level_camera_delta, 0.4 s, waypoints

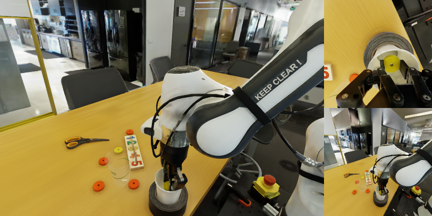R 44 430 363, -1 100 0, 34 0 -94, 36. Camera 516, 2 44 90, 100 -5 0

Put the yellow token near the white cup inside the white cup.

R498501500500500499464
